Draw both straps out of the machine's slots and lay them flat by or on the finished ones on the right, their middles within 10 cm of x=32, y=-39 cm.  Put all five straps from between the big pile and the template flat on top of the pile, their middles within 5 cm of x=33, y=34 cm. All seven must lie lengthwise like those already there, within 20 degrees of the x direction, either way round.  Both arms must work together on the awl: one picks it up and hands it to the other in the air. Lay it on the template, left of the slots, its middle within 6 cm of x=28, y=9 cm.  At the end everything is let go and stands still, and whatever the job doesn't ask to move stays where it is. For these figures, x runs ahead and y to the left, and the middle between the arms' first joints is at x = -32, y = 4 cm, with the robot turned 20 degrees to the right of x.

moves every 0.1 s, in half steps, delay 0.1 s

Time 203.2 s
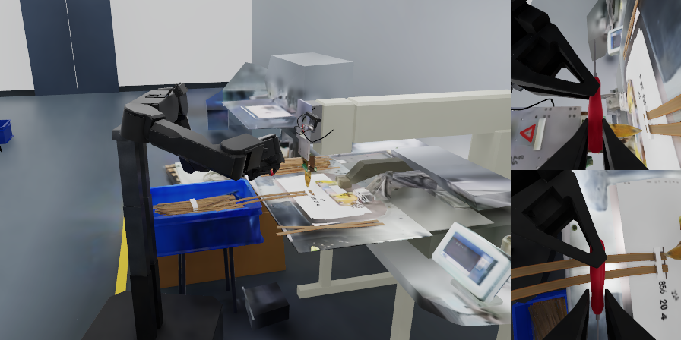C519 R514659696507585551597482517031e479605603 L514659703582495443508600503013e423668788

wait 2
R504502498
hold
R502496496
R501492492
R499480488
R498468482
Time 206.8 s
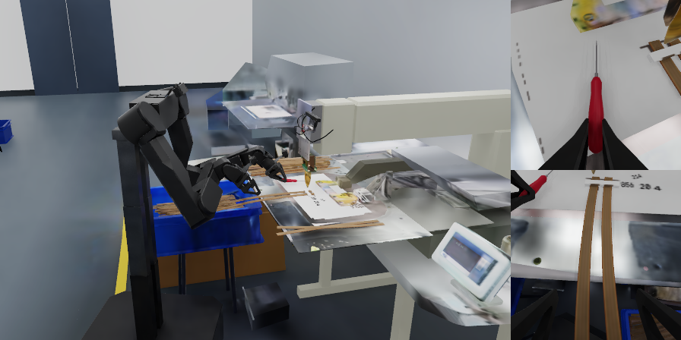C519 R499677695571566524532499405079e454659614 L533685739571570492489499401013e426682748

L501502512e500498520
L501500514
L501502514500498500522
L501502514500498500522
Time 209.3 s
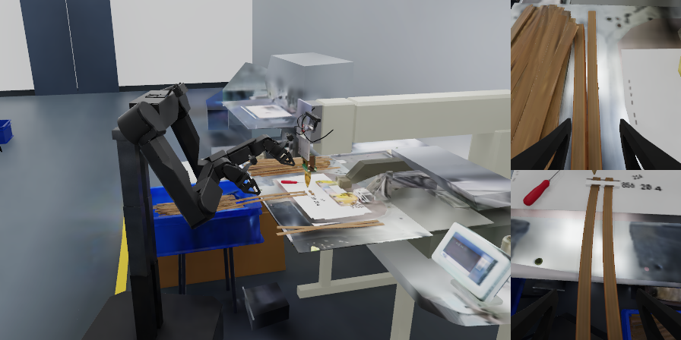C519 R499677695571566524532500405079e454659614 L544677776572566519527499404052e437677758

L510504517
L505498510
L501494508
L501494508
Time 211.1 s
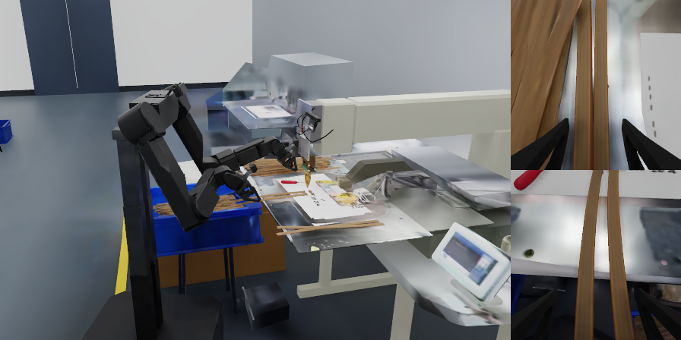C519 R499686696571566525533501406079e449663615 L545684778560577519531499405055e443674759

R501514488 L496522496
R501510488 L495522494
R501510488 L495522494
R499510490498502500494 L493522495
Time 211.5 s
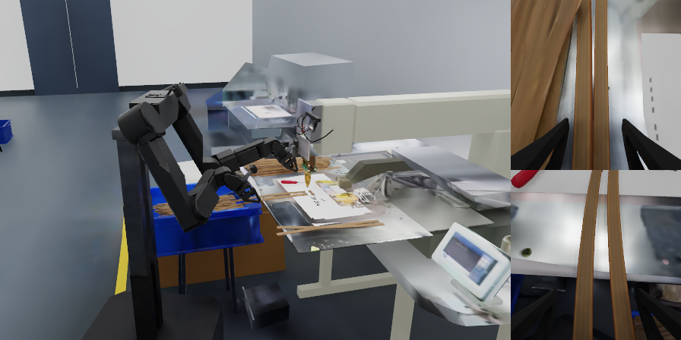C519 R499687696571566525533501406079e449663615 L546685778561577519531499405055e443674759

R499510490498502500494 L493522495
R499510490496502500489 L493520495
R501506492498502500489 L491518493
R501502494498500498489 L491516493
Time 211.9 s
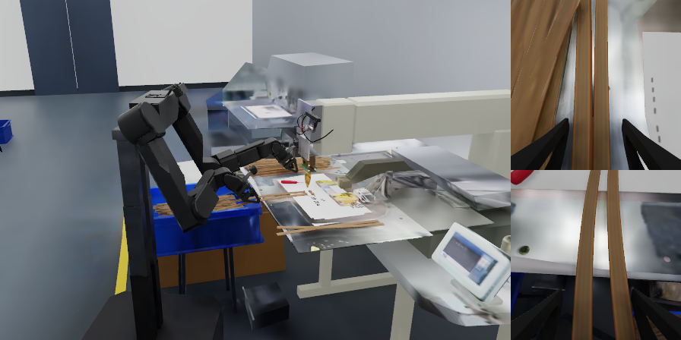C519 R499688696570567524532501405063e448663615 L546685778561577519531499405055e443675759

R501502494498500500489 L493516493
R502500496498500500489 L495512494
R502498500500500498489 L497506494
R502498500500500498489 L497506494
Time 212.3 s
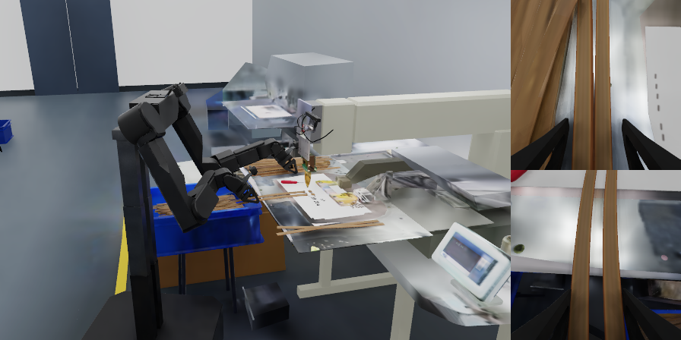C519 R499688695571567524532500405046e448663614 L545687778560578519531500405055e442675759

R500498500500500500489 L500504496
R500498500500500500489 L498504498
R500498500500500500489 L498504498
R500500500500500500489 L498504498
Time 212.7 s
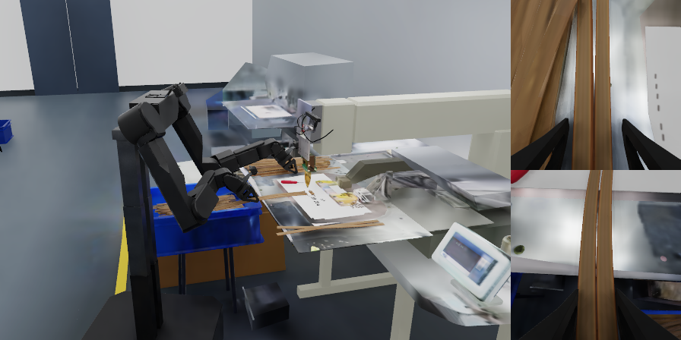C519 R499688695571566524532500405035e448663614 L545687778560578519531500405055e442675759

R500500500500500500489 L498504498
R500500500500500500505 L498504498
L498504498
L498504498
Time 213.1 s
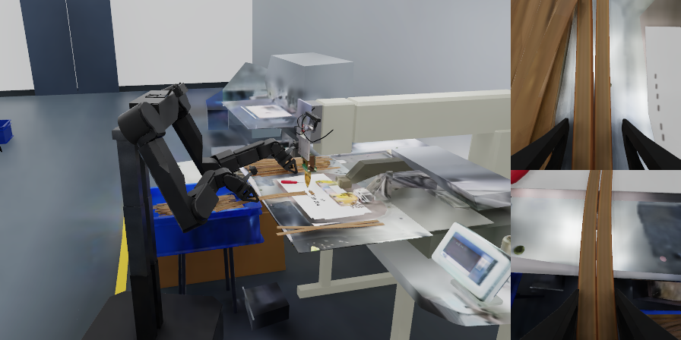C519 R499688695571566524532500405035e448663614 L545687778560578519531500405055e442675759

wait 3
L500504498
L500508498
L500506498500500502495
L498508498498500502495
L500506498498502502490
L500506496500502502490
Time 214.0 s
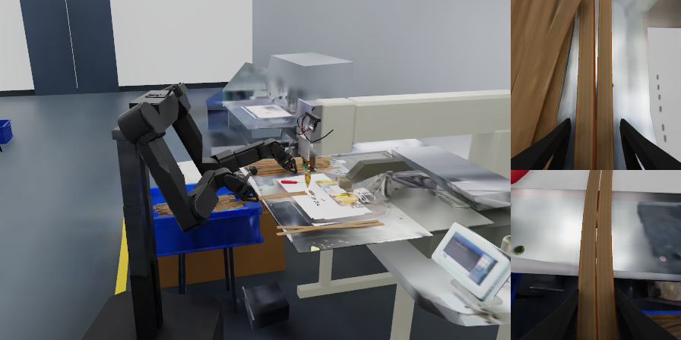C519 R499688695571566524532500405035e448663614 L545687779560577520532499405048e442675759

L499506494500502502490
L501506490500502502490
L503506490500502502490
L503506488498504502490
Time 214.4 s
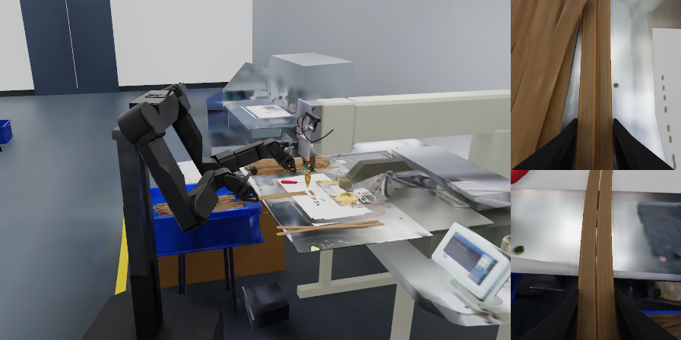C519 R499688695571566524532500405035e448663614 L544687780560577521533500406035e442675759

L503508486498504502490
L503506488500504502495
L503506488500504502495
R492500499 L503504486498504502495
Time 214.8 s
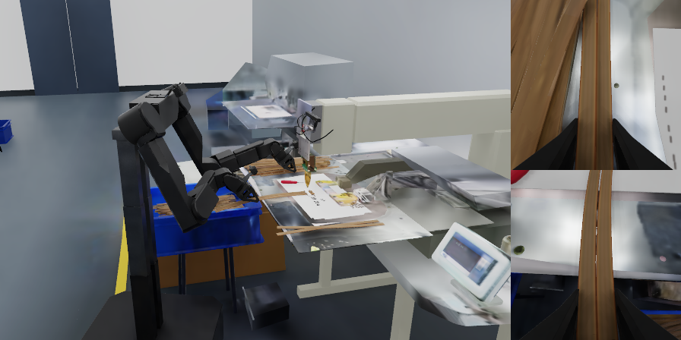C519 R499688695571566524532500405035e448663614 L544687780560577521533500406035e442675759

R485500495 L504500483498504502505
R469498491 L506490479
R450498487 L508480475
R444494481 L510464475500502502500
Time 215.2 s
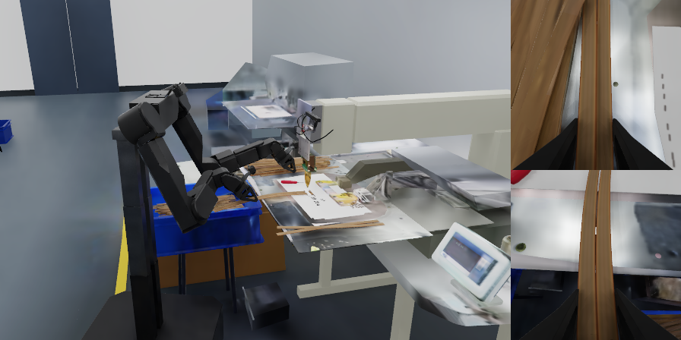C519 R495687694572566523531499405035e447663612 L544687780558579520532500405035e442675759

R448488477 L513446473
R474468464 L516432478500504496500
R496454460 L519420488499502494500
R535444448504500498500 L522420498501500490500
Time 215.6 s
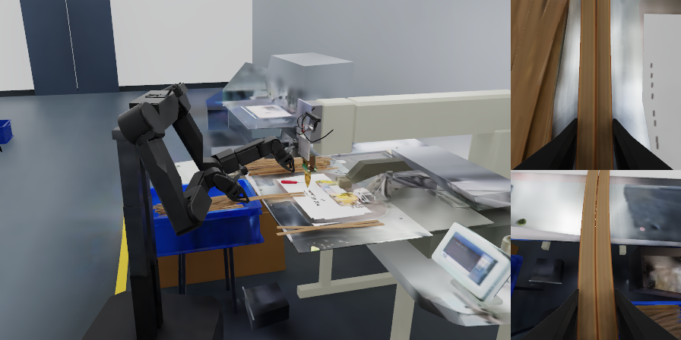C519 R489685686569569522531499405035e445662606 L542684776552583517531500405035e444674759

R568442437504502496500e504462439 L522428502503500490500
R585452425501506494500e498464440 L516448502503500492500
R583466428504508496500 L517456504505500489500
R565474447502506496500 L517458504505500489500
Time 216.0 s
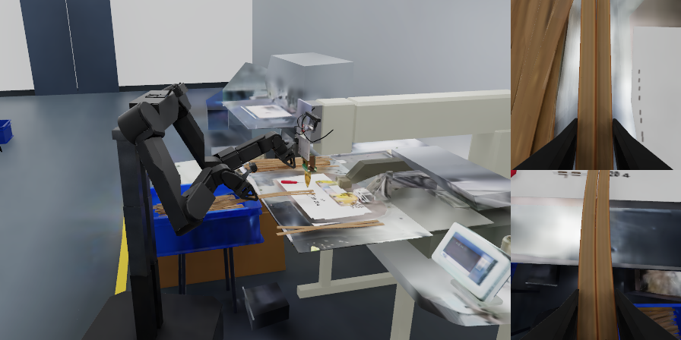C519 R502677674570568523531500405035e446655596 L543680775553583516531499405035e446673758

R550482459500506498500 L515458505505500491500
R521492484 L515458505505500491500
R509494493 L515458505503500490500
R504494500 L512468503501500492500
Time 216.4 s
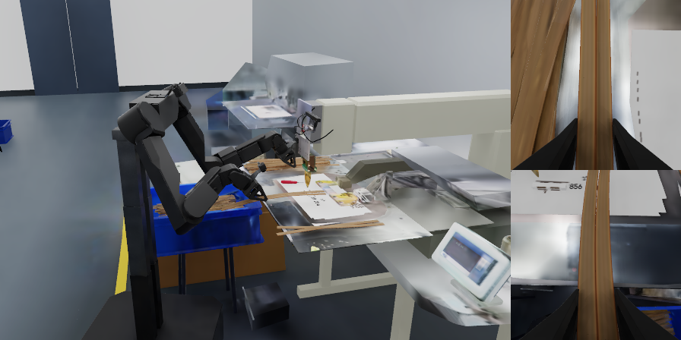C519 R507676669571567521529500404035e446652592 L544677775555582517531499405035e447673758

R504494502 L506484503
R504494502 L502494504
R504494502 L502496504
R504496502 L502496504
R502496502 L502496502
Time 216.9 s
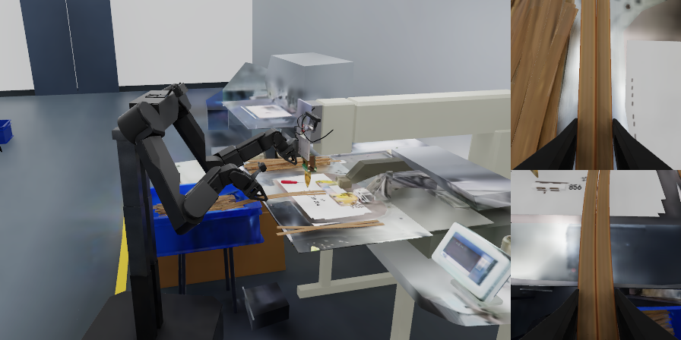C519 R508675669571567521529500404035e446652592 L545675775556581517531499405035e448672758

hold
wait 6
R515500487 L497500510
R528500475 L494500521500502500500
R561500440 L484502544500506500500
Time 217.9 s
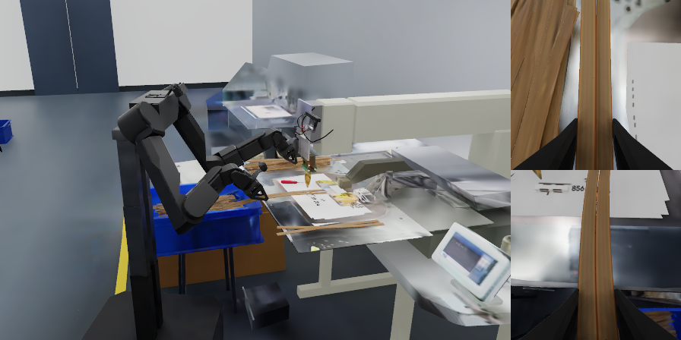C519 R510675669570567524531501405035e446650590 L545674776557581517529499404035e447672761

R582504412496506498500 L476504563500506500500
R604504388494510499500 L468508585502502502500
R608506387496508500500 L466510586500502502500
R607506385496508498500 L470510581498504502500
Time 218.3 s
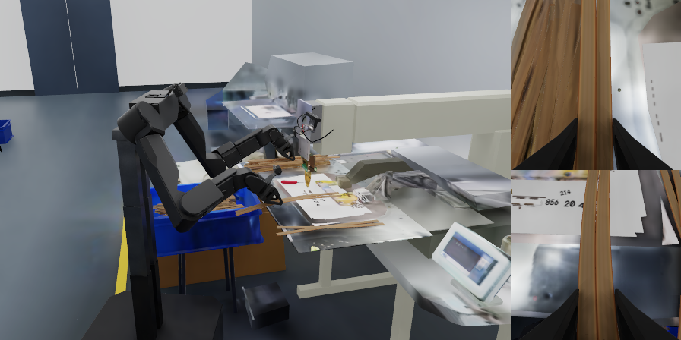C519 R527674655570566525532502405035e446645584 L542673788559580514523500403035e444671770

R605510381494510501500e506472483 L469516579498504504500
R605512381494510503500e515474492 L471526573498502504500
R605512385498510502500 L474534563
R604510390496510500500 L478542540496500504500
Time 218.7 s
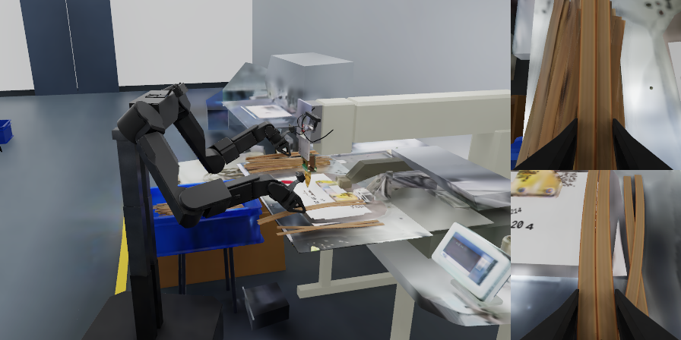C519 R547675636571566524531500405035e450638582 L539673801560579512519501402035e440669779

R600514394498510502500 L482544526496498504500e474498525
R579530422500508504500 L485538513496498504500e480498520
R563540440498506504500 L487532509501500508500
R535552466 L494524499
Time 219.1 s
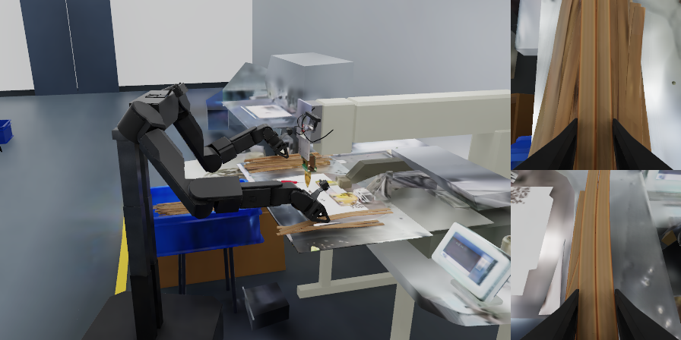C519 R564676619572565522529500404035e456632584 L537677805559580512519500402035e437668782

R522554478498504504500 L496520498
R507546493 L494518499
R502538502 L494518499
R503520506 L494516499498500502514
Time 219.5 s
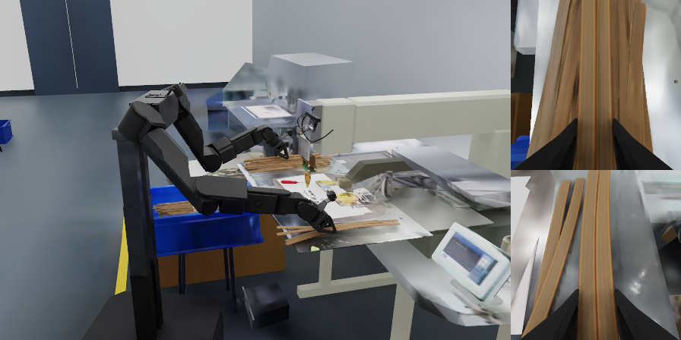C519 R567683615572566520527501404035e460631587 L537678805559580512519500402035e436668782

R501514508 L494516499498500502514
R499508510 L490510499498500504510e489498511
R499506510 L486502497e487496513
R499506512498498500515 L480478496502500500500
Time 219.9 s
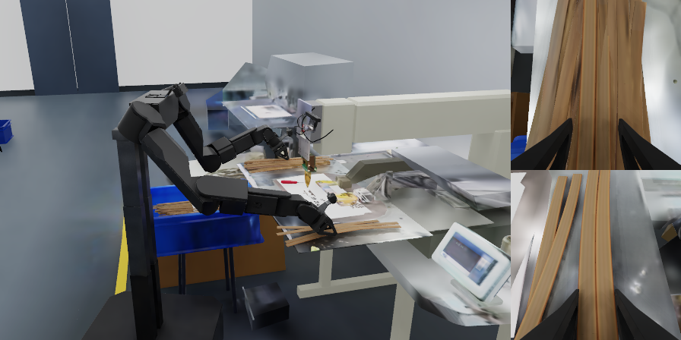C519 R567684615572567520526501403035e460632588 L536679804558581511519500402048e435668783

R499506510498498500515 L475456490
R497498510498498500510 L463448471501504486500
R493492507 L452450460502504478500
R486470503 L432462442503506474500e412534482
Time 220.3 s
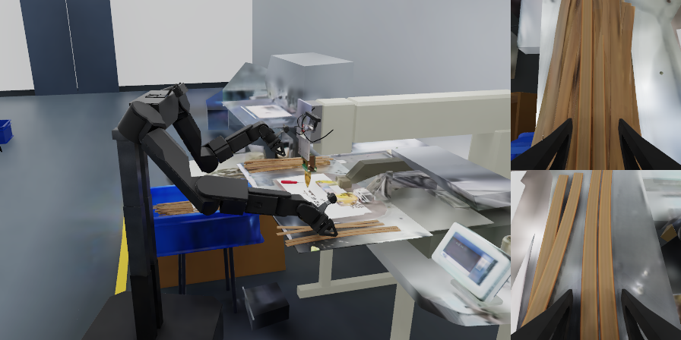C519 R567684616572567520527500404049e460632587 L529670802563577513518502402048e428670783

R480456498 L428472417501510468500e398538468
R460448486501504494500e452512456 L423478415505510469500
R444450483503508494500e437522452 L432476416501508472500
R418460500503508490500 L448476445498504478500
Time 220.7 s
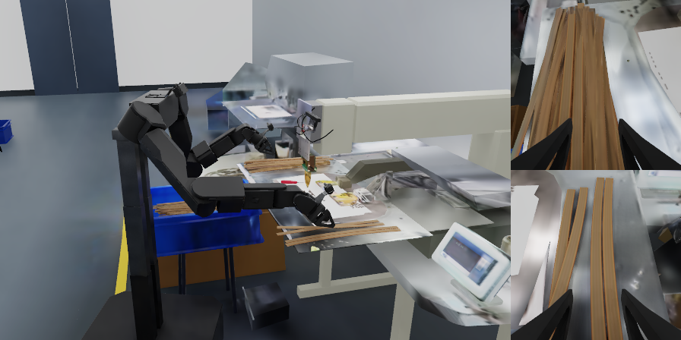C519 R562675616573566517523500403049e454633582 L516666787578562510512501401048e412675779

R409458513502510484500 L463482467498502484500
R402458522502508484500 L481490488499500492500
R406460523503508486500 L487500491
R431466517503504490500 L494500497
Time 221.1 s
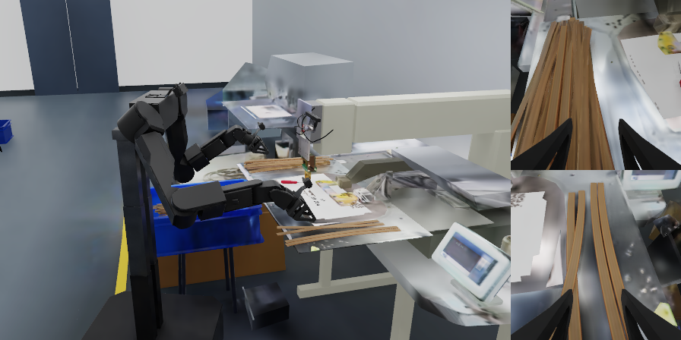C519 R545669618581558510513499401049e441639576 L512663783582557509510501401048e406677775

R451476511501502492500 L494502497
R475486494 L496502496
R485496491 L496502496
R493498487 L496502496
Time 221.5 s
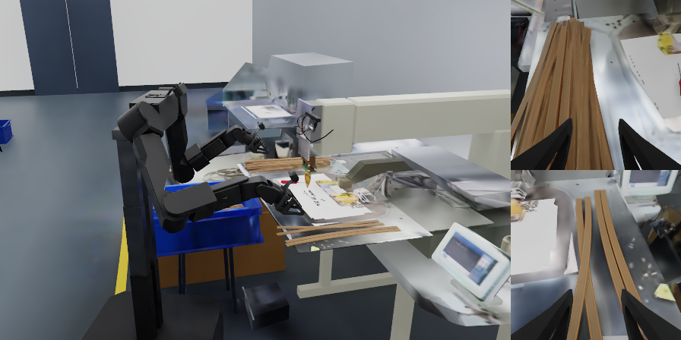C519 R539666621583556510512500401049e436641574 L512663783582557509511501401048e406677775

R495500486
R495500488
R497502494
hold
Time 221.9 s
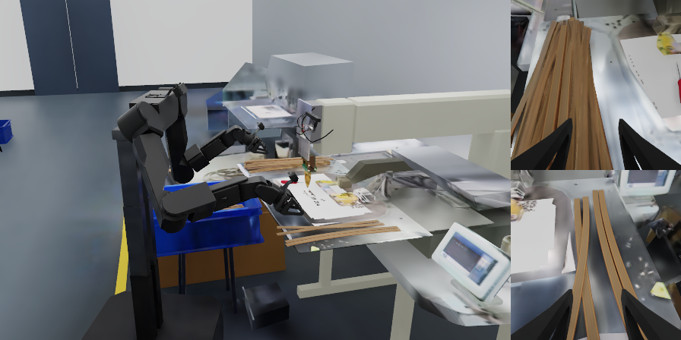C519 R539666619583556510512500401049e435640573 L512664783582557509511500401048e405678774

hold
hold
hold
hold
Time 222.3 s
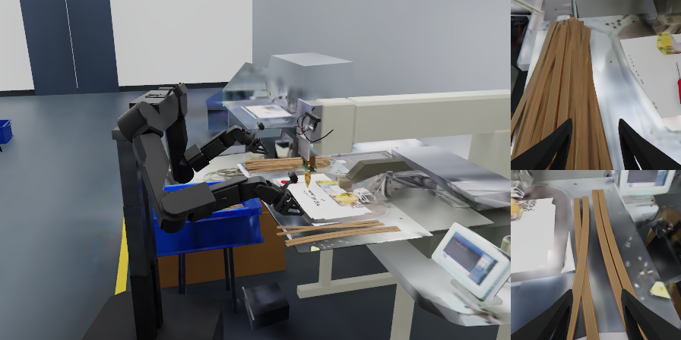C519 R539666619583556509512500401049e435640573 L512664783582557509511500401048e405678774

hold
hold
hold
hold
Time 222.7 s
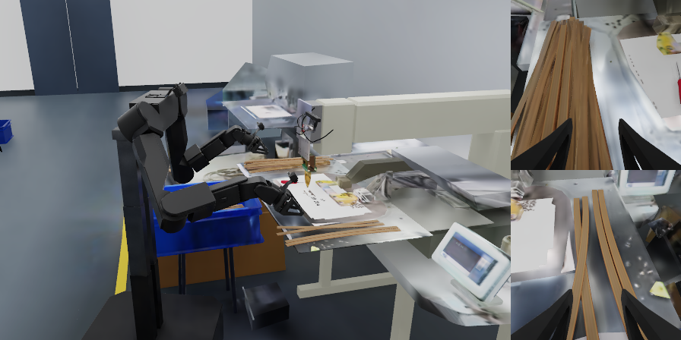C519 R539666619583556509512500401049e435640573 L512664783582557509511500401048e405678774

hold
hold
hold
hold
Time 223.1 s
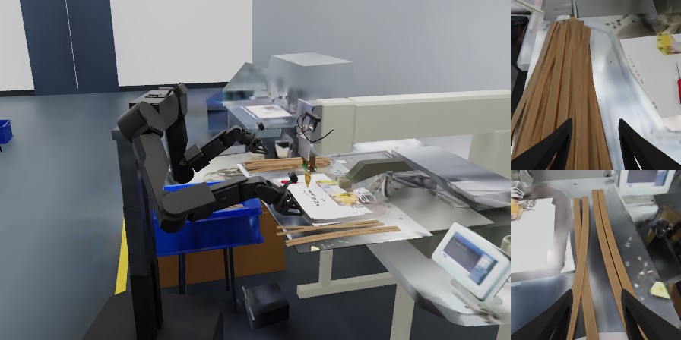C519 R539666619583556509512500401049e435640573 L512664783582557509511500401048e405678774

done
